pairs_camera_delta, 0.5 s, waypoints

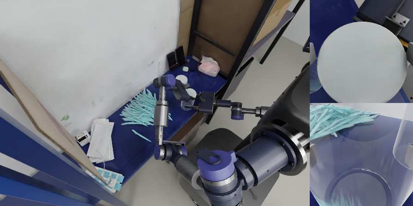R 225 -13 1310, -93 -7 36, 26 -82 51, 84. L 222 -65 1228, 67 12 73, 39 78 -49, 90. Camera 1160, 0 -54 -84

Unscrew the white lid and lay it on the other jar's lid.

R: position x=+1 y=+1 z=+3 rotation rx=-1.3 ry=+2.0 rz=+0.1 grip=-4 | L: position x=+0 y=+1 z=+1 rotation rx=-0.1 ry=-0.2 rz=-0.2 grip=-14
